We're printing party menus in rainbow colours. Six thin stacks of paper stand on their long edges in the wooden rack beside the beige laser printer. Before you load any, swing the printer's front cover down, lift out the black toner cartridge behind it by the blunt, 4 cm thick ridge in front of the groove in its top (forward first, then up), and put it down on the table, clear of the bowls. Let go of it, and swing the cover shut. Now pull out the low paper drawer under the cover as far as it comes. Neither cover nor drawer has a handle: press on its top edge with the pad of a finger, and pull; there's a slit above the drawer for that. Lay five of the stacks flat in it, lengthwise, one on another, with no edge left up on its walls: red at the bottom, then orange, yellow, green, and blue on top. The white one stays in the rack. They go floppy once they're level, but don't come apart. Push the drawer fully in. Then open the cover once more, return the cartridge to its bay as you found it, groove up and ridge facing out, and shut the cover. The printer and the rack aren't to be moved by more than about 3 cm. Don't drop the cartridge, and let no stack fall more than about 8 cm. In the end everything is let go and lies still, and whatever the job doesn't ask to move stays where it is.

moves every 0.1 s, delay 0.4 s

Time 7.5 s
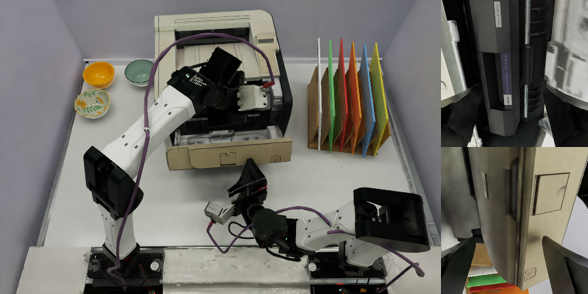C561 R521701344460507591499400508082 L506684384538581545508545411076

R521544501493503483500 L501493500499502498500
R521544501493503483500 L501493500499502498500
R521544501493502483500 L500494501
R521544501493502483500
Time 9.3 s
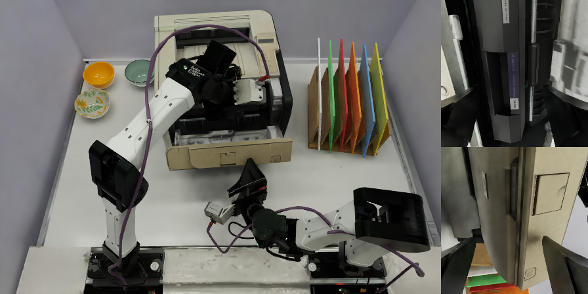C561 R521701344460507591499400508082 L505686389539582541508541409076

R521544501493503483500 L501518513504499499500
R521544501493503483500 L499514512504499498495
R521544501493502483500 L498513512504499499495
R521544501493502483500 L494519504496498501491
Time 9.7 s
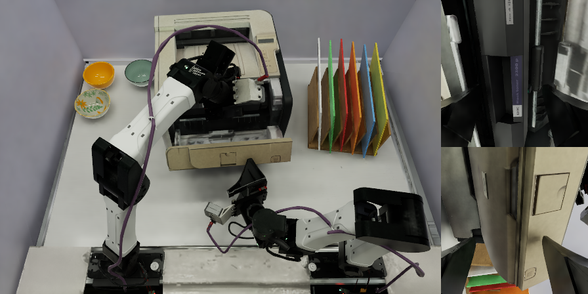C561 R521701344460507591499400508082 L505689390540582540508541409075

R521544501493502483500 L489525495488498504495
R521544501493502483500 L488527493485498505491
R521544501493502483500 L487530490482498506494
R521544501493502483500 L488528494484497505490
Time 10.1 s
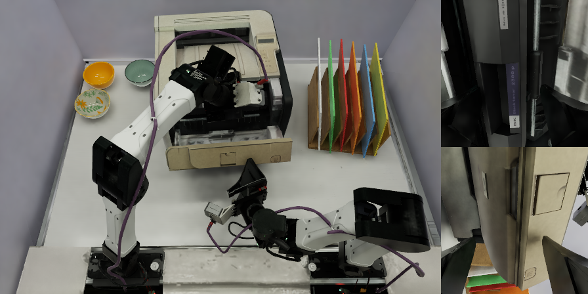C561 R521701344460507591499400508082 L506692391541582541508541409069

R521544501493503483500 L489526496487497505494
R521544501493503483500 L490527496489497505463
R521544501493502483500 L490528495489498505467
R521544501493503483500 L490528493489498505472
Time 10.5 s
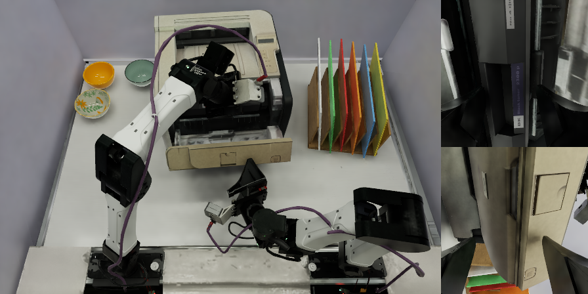C561 R521701344460507591499400508082 L506692391542583537508537408059

R521544501493503483500 L490528493490498505472
R521544501493502483500 L490529493490498505472
R521544501493502483500 L492516507494498503490
R521544501493503483500 L494503520499498501490
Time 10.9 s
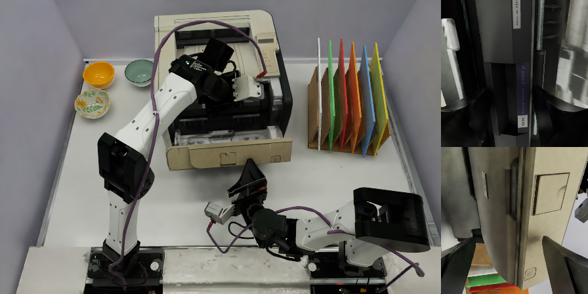C561 R521701344460507591499400508082 L506691392542584536508536407049

R521544501493502483500 L494500517
R521544501493502483500 L494499514
R521544501493502483500 L494496511503498501490
R521544501493502483500 L495492506503498501490
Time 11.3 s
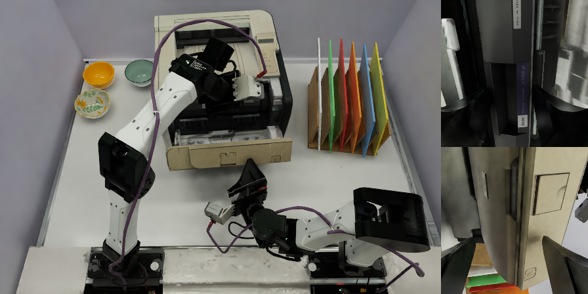C561 R521701344460507591499400508082 L506691392541585533508533406049

R521544501493502483500 L495488502503498500490
R521544501493503483500 L496484499503498500490
R521544501493503483500 L497480497504498500490
R521544501493502483500 L498477496505499499490
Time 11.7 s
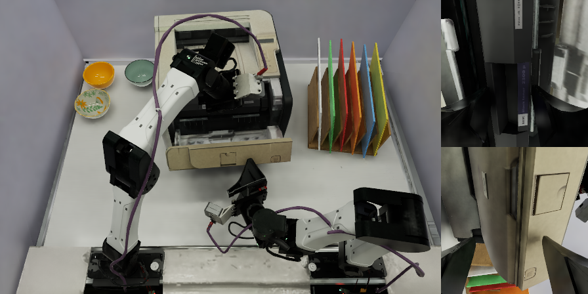C561 R521701344460507591499400508082 L506691391541586530508530405048

R521544501493502483500 L499478497505499499490
R521544501493503483500 L500478500506499498490
R521544501493503483500 L500478500506499498490
R521544501493502483500 L500478501507499498490
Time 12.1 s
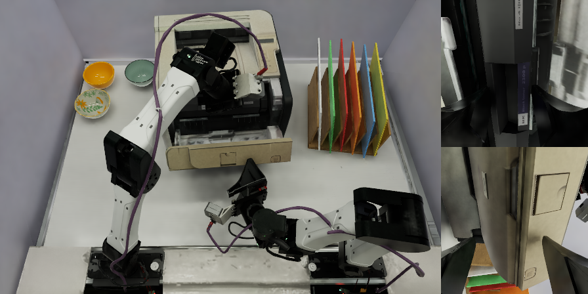C561 R521701344460507591499400508082 L505691390540587529508528404048

R521544501493502483500 L501478501507499498490
R521544501493502483500 L501478501507499498490
R521544501493503483500 L500478502507499498490
R521544501493503483500 L499479503507498498490
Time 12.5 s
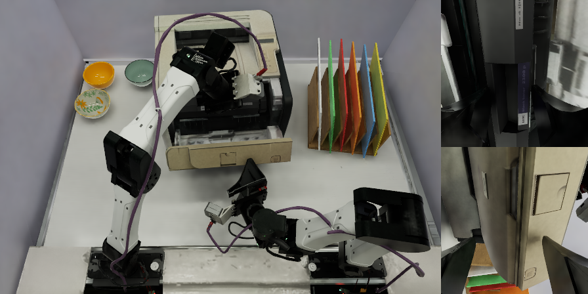C561 R521701344460507591499400508082 L505691390539587528508527404048

R521544501493502483500 L499480504507499498490
R521544501493502483500 L500480504507499497490
R521544501493503483500 L501480504507500497490
R521544501493502483500 L502481504506500497490
R521544501493502483500 L502483505506500497490
R521544501493503483500 L502487505505500498490
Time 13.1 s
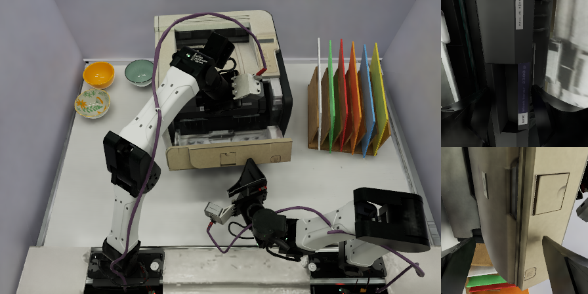C561 R521701344460507591499400508082 L504690389539588528509527404047

R521544501493503483500 L502494504503500498490
R521544501493503483500 L502499504
R521544501493503483500 L502501505
R521544501493503483500 L502501505
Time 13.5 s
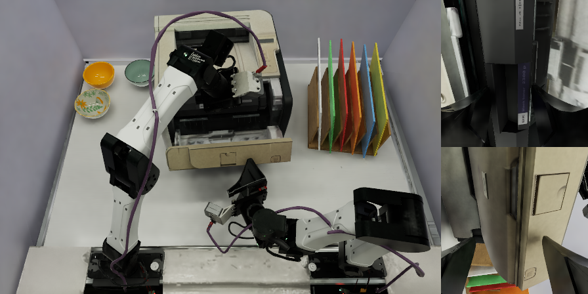C561 R521701344460507591499400508082 L504687389540586531510530405047

R521544501493502483500 L503500501502499501490
R521544501493502483500 L505499497501498502490
R521544501493503483500 L507498493502498502490
R521544501493503483500 L510496488501498502490
R521544501493503483500 L512496480
R521544501493502483500 L511496474498499500490
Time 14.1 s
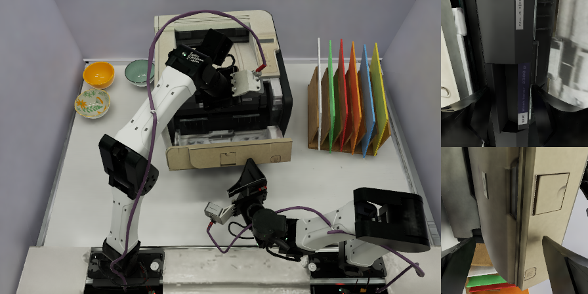C561 R521701344460507591499400508082 L504686389540586532510531405047

R521544501493502483500 L508498468496499499490
R521544501493503483500 L505500466495499499490
R521544501493503483500 L502501466497499500490
R521544501493502483500 L502502468
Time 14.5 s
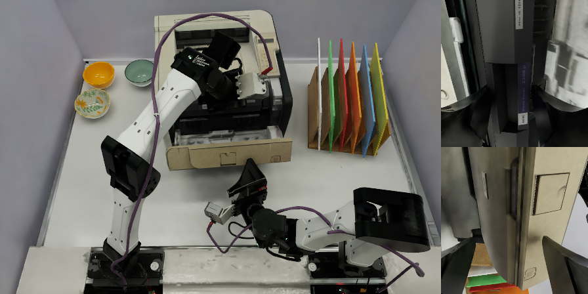C561 R521701344460507591499400508082 L507684385537586534511533406048

R521544501493503483500 L502500470502499502490
R521544501493503483500 L501498473505498503490
R521544501493502483500 L501490480511498504490
R521544501493502483500 L500481485516498505490
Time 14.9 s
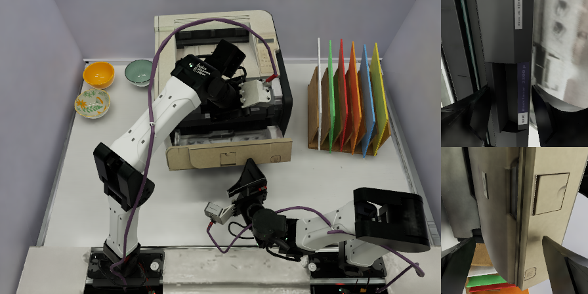C561 R521701344460507591499400508082 L508682377539586532511530405048

R521544501493503483500 L499471491521497506490
R521544501493503483500 L496469495523496508490
R521544501493502483500 L494468495524495509490
R521544501493503483500 L493467495524494509490
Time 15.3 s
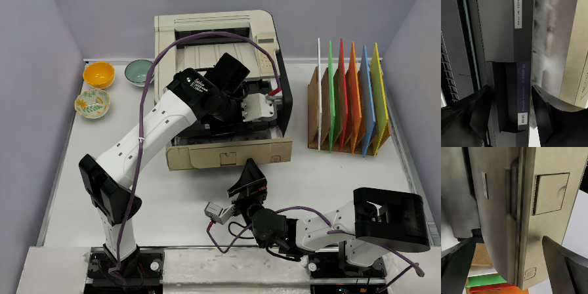C561 R521701344460507591499400508082 L509677367538585537510536407048

R521544501493503483500 L472475490516489508490
R521544501493503483500 L451483485508484507490
R521544501493502483500 L432491483503478505490
R521544501493502483500 L420501481499475505490
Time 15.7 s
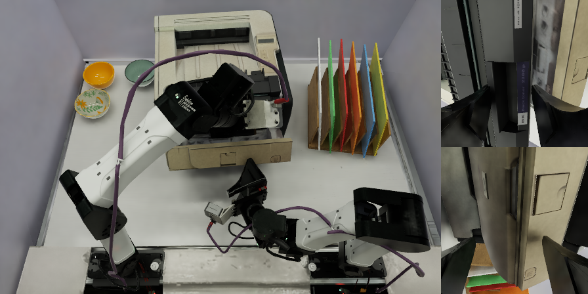C561 R521701344460507591499400508082 L509662360539573556509558419048

R521544501493503483500 L418513480497474505490
R521544501493503483500 L421520481494475505490
R521544501493502483500 L425527483493474505490
R521544501493502483500 L428529483493474505490
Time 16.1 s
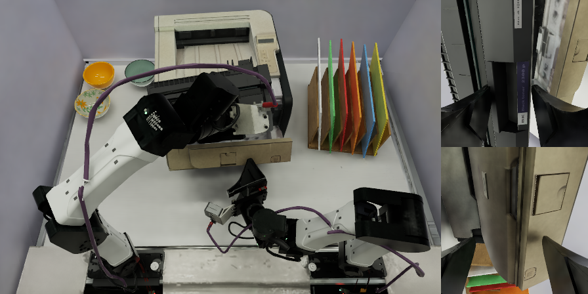C561 R521701344460507591499400508082 L499651353539565565519563425048

R521544501493503483500 L431533483492473505490
R521544501493503483500 L432535482492473505490
R521544501493502483500 L435538482491472505490
R521544501493503483500 L438541483491471506490
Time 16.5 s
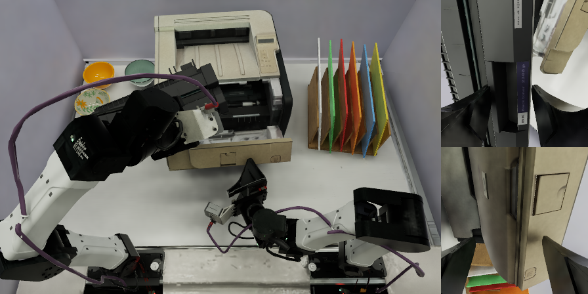C561 R521701344460507591499400508082 L474648342531563571539559430048

R521544501493503483500 L444549492490468505490
R521544501493502483500 L449555501489465504490
R521544501493502483500 L458565520487463504490
R521544501493503483500 L470570539486465501490
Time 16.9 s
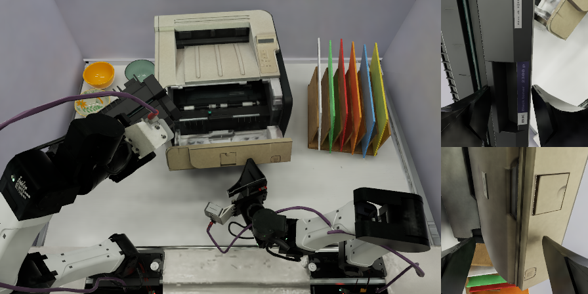C561 R521701344460507591499400508082 L452652332521561576560553441048

R521544501493503483500 L485574556487471498490
R521544501493502483500 L492575564488475495490
R521544501493502483500 L495576566489477493490
R521544501493503483500 L494579563489477491490
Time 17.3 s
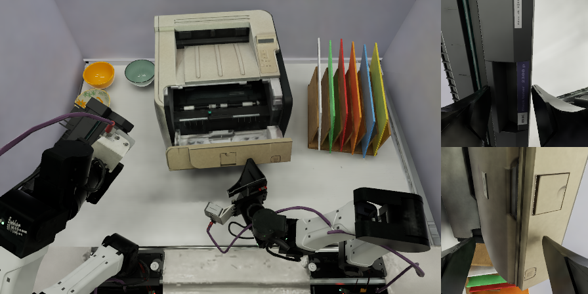C561 R521701344460507591499400508082 L432665325492564576580550466048

R521544501493503483500 L492584553489475490490
R521544501493503483500 L491588543488474489490
R521544501493502483500 L493588528488475490490
R521544501493503483500 L495587517487477491490
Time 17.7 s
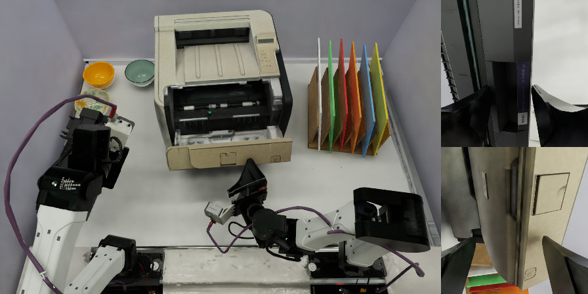C561 R521701344460507591499400508082 L428685338477573565589542484048

R521544501493503483500 L496577505487485495490
R521544501493503483500 L495568495487491499490
R521544501493502483500 L494554489487495501490
R521544501493503483500 L493546486487497502490
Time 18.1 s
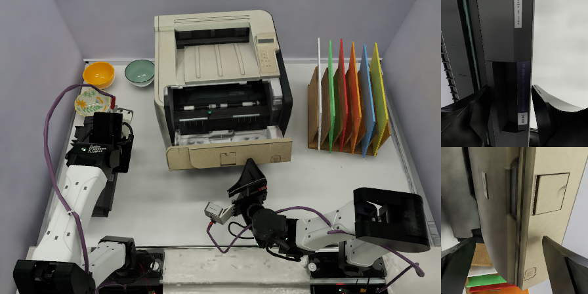C561 R521701344460507591499400508082 L427706351473580554595531502048

R521544501493503483500 L493542483486497502490
R521544501493503483500 L493542480485497502490
R521544501493502483500 L493540478484497502490
R521544501493502483500 L493537478483497502490
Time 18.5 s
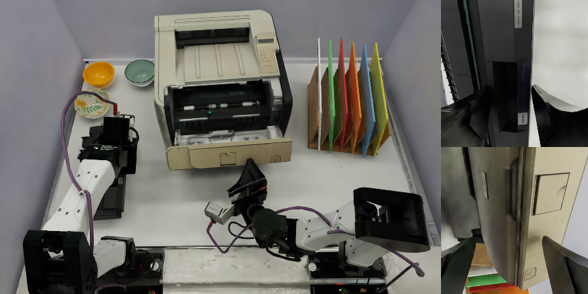C561 R521701344460507591499400508082 L427718354473582550596527509048

R521544501493503483500 L493534478484497503490
R521544501493503483500 L494532479484497503490
R521544501493502483500 L494532478484497503490
R521544501493503483500 L494532478484498503490
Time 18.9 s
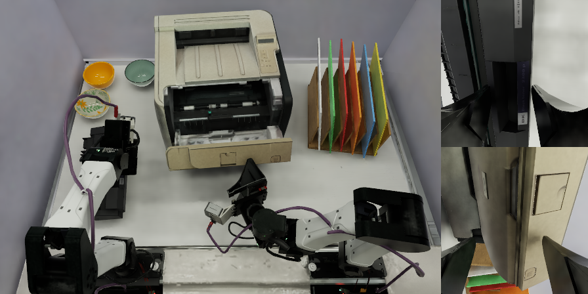C561 R521701344460507591499400508082 L427721355473582551596526509048

R521544501493503483500 L494530478484498503490
R521544501493502483500 L494521481488498503490
R521544501493503483500 L495512486492498502490
R521544501493503483500 L497509487493499501490
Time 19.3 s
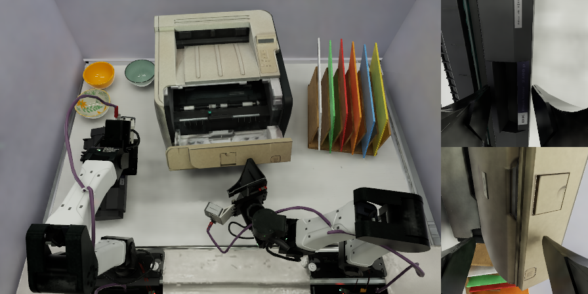C561 R521701344460507591499400508082 L427723355472583549596526509048

R521544501493503483500 L498508488494499500490
R521544501493503483500 L499507489494499500490
R521544501493503483500 L500506490495500499490
R521544501493503483500 L501506491495500499490
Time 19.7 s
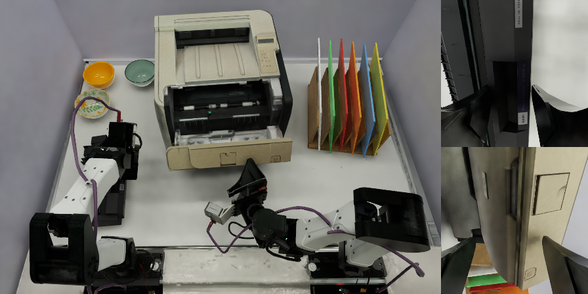C561 R521701344460507591499400508082 L426727352470585543595530509048

R521544501493502483500 L501506491495500499490
R521544501493502483500 L500503496498500500514
R521544501493503483500 L500499501500500500508
R521544501493503483500 L502496498499501498509
R521544501493502483500 L507492499499503494500
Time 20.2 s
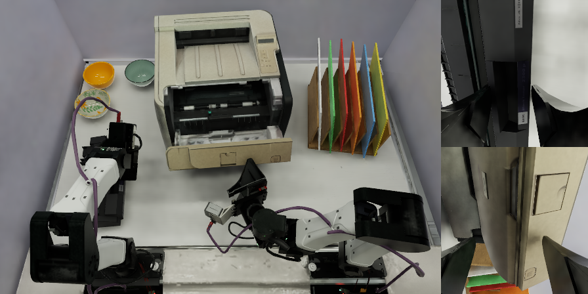C561 R521701344460507591499400508082 L426727352469585542595530509048

R521544501493503483500 L507484502501503493500
R521544501493503483500 L507475507503503492500
R519539502494502484500 L507474511506503493500
R516535503494501485500 L508478513507504494500
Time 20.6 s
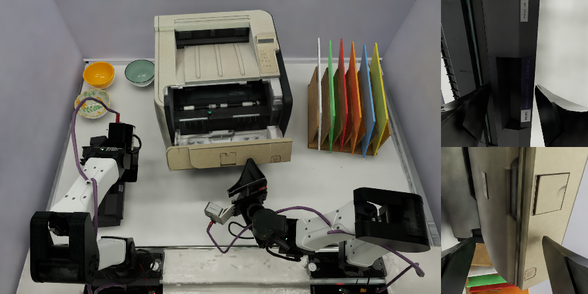C561 R521701344460507591499400508082 L424728350467586540594532509057

R512524506494499488500 L508483513507504495500
R507513508494498490500 L508486514506504496500
R504507513492497490500 L508486515506504496500
R501502518491496492500 L508486515507504497500
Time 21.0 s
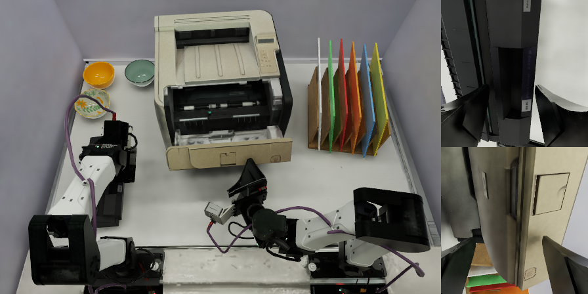C561 R521701344460507591499400508082 L424726348470588536595528509057

R501503525483497490500 L507488514506503497500
R503509529476496487500 L507493510505503497500
R505514530467497486500 L506497507503502497500
R508523526460496485500 L505500505502501498500
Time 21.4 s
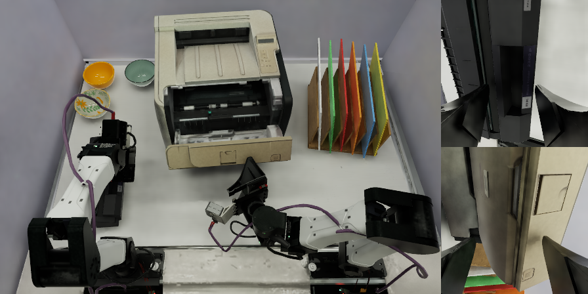C561 R521699345459511590495401509082 L424724349471588537596528509057

R509528523454497485500 L503500504
R510532520451497486500 L501500503
R508532520454499487500 L500500502
R507532520458500489500
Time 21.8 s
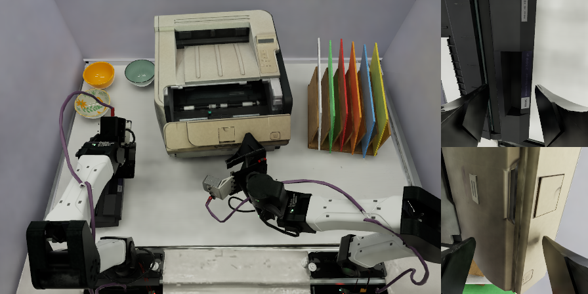C561 R520688357459522588495403522082 L425722351473587541596526508057

R506533517468501492500
R504531515476501495500
R506534509483501495500
R507535507486501495500
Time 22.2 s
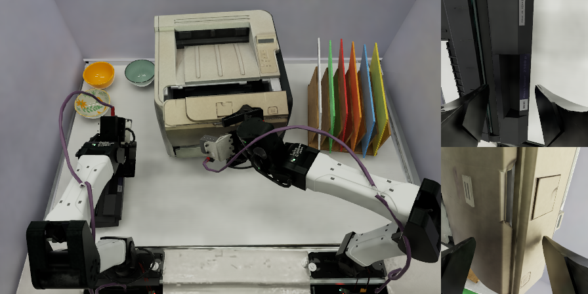C561 R518682371460550577492414551082 L426722352474587542597525508057

R507535506488502494500
R508536506489502494500
R509535509491503494500
R510534512493504494500
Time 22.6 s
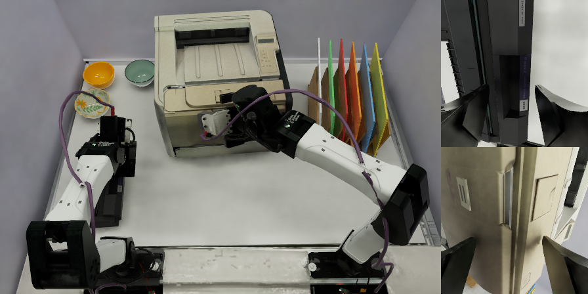C561 R517681380460560570492422562082 L426721352474587542597525508057

R510533512494504495500 L500489499500500503507
R510531513495504495500 L499478499499499506507
R509530514495504495500 L512474495506509512506
R509529516496504496500 L525474490513518517500
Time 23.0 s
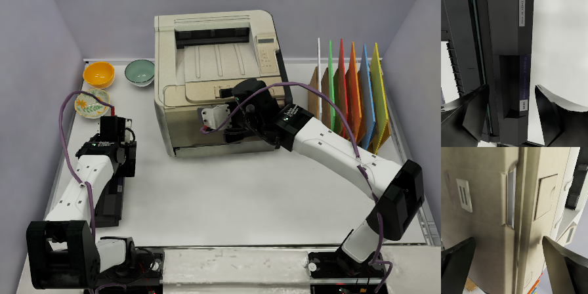C561 R517681382460561568492424564082 L426721352474587542597525508057

R506521514497503497500 L539486487516528521500
R503513512498502498500 L542497490516531524500
R502505510498501498500 L547506506513531528500
R500498508 L553508517511531530500
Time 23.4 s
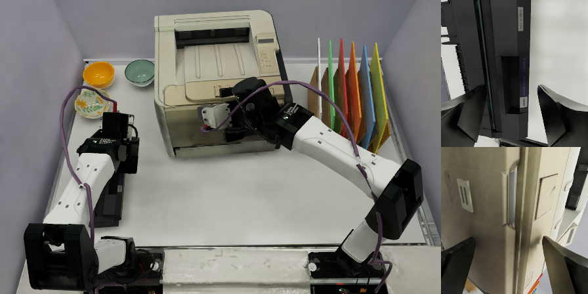C561 R517681383460562568492424565082 L429716353473584548596529505063

R502492502498502499500 L559508523512531532500
R504486496498503500500 L562508523513531532500
R504478485502503502500 L565506519515531533500
R505475475504503502500 L568502517517532532500
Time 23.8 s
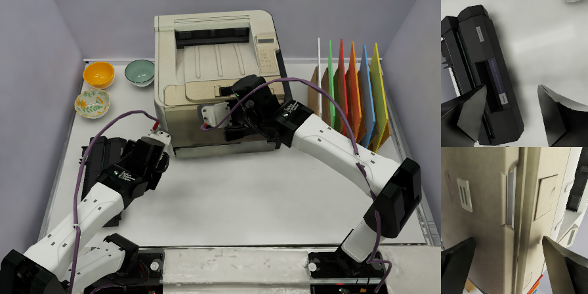C561 R517681383460564566491426566082 L447713350482569570585546476063

R505479471504502502500 L571501514517532532500
R503480469504501503500 L573500512518532532500
R505489478503501502500 L576500510518531531500
R507500487 L580498509518531529500
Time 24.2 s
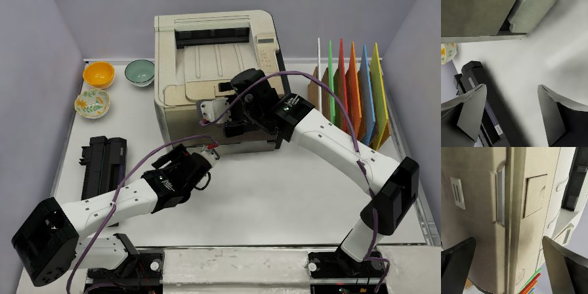C561 R517678383461564566491426567082 L470718355492560580554570453063

R506506493499503499500 L555496523514519518500
R505506494499503499500 L527496535511507509500
R504505494 L504495536507498503500
R504504494 L495497533505495501500
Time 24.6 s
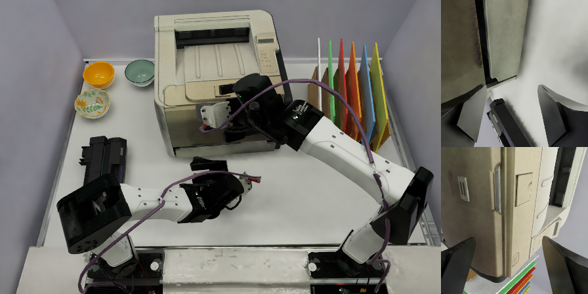C561 R517671376458560568492423563082 L493724356505551586510585449063

R503504495 L498499519503497501500
R503502496 L501500510
R502498498 L501500505
R502497498 L500499505
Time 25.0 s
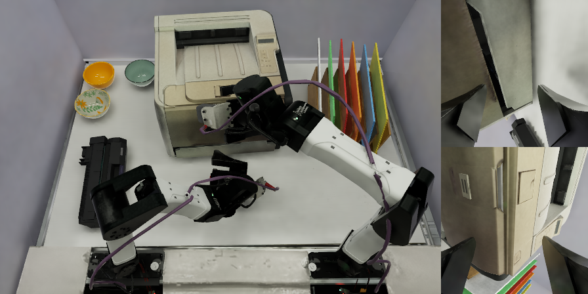C561 R517672376459561568493423564082 L502725363509544589495590456063

R500497499 L500499504
L500500504
L499500503
hold
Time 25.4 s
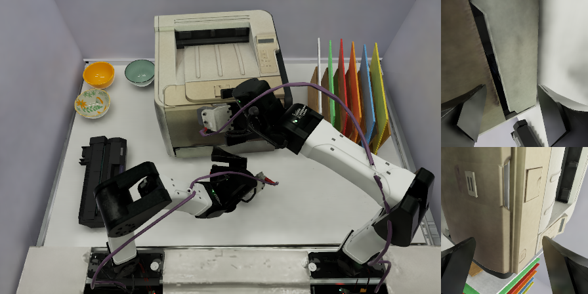C561 R518673375461561568493424564082 L502725366508543590496590457063

hold
hold
hold
hold
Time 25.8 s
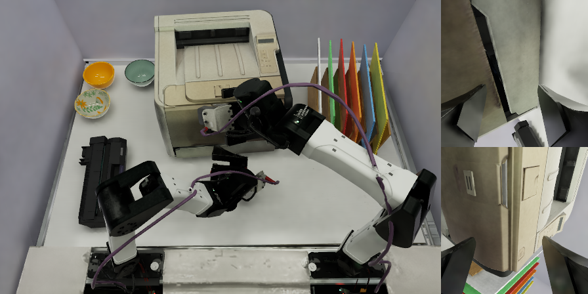C561 R518672375460561569494423564082 L502725367508543590495590458063

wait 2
L501499505
L502499511501499500500
L502501516
L502503519501499500500
L501506517
L502506516501500499500
L503506513
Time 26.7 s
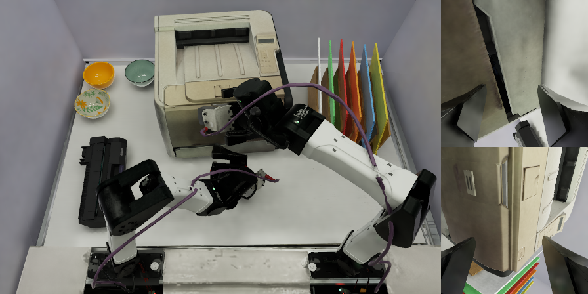C561 R518672375460561569494423564082 L502725370506542591496591458063

L503506511500501499500
L503508506498502499500
L503511503497502500500
L502515498495503502500
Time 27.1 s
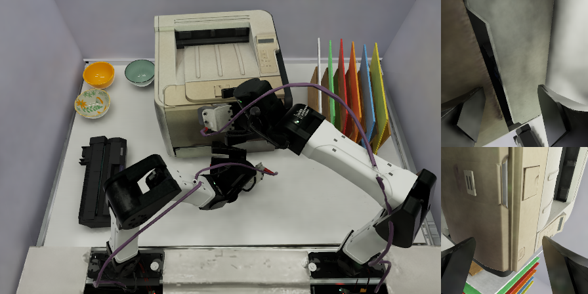C561 R518672375460561569494423564082 L501727374504542591496591458063

L501520496494503503500
L499520495494503503500
L497520494494503504500
L497520494494502504500
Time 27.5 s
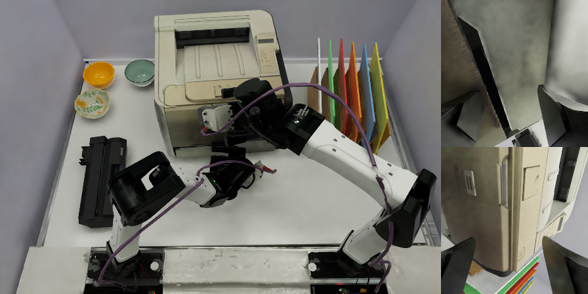C561 R518672375460561569494423564082 L501730376504543590495590457063

L497519494494502504500
L496519494494502504500
L496519493493502504500
L496519493493502504500
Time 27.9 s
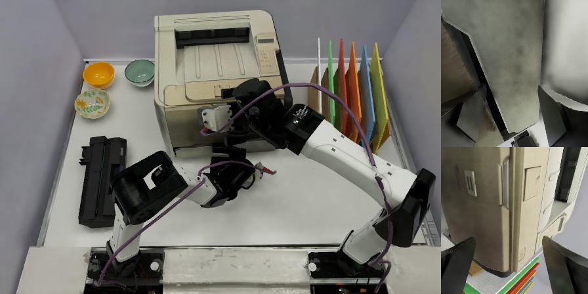C561 R518672375460561569493424564082 L501731376504543590495590457064

L496519493493502504500
L496519493494502504500
L496518494494502504500
R506499501499504502500 L496518488494502504500
R513498501497508504500 L496518482493502504500
R528492504494516508500 L495519470493502504500
R542486507491525512500 L494519459492502504500
R559476514490535518487 L493518441491504504500
R572472519490542522487 L493517427490506505500
